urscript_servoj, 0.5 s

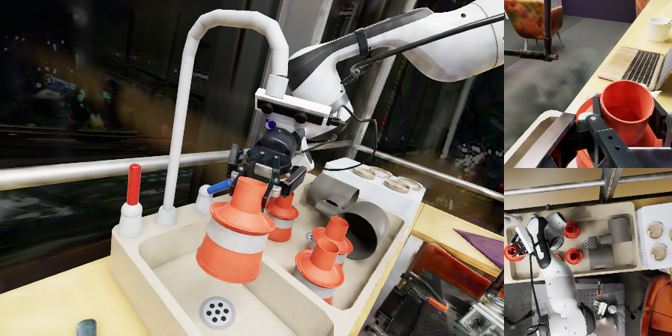R joints -8 41 21 -93 52 94 49, 535 326 268, -48 83 -30, 86 50 0, 47. Camera 313 576 428, 64 -69 -34, -66 -72 23
servoj([-0.1438, 0.7212, 0.3673, -1.6199, 0.9046, 1.6404, 0.8531])
rq_move(124)

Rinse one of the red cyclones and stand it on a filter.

servoj([-0.1438, 0.7186, 0.3673, -1.6215, 0.9046, 1.6404, 0.8531])
rq_move(238)
